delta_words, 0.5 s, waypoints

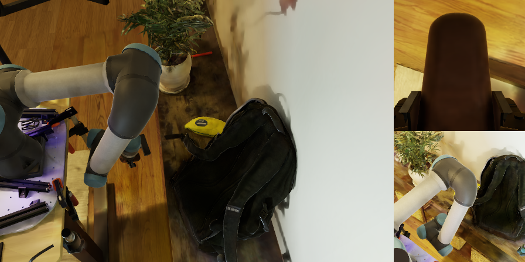R -319 1194 681, -26 92 29, 36 37 -86, 46. Camera 1333, 0 82 57, 100 0 0

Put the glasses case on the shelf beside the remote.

R right 141 down 53 near 54 tipnear 3 cw 6 tipright 29 close 40
